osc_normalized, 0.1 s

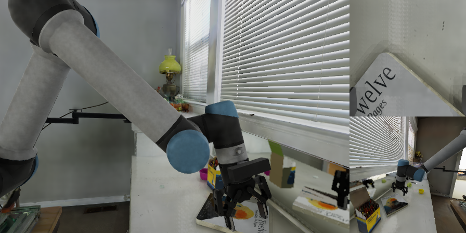R 651 -86 40, 20 -21 -96, -98 -1 -21, 85. Camera 347 -496 354, 26 96 -12, 97 -26 2

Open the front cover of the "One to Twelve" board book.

[0.002, 0.002, -0.013, 0.000, 0.000, 0.000, -1.00]
